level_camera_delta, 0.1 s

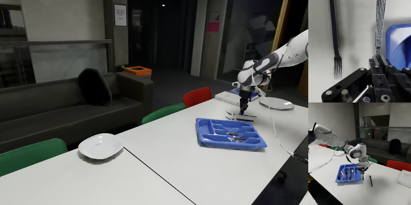R 586 523 1180, 0 100 0, -19 0 -98, 7. Camera 615, 1 37 93, 100 -3 0

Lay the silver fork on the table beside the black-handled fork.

R521512526499498500493
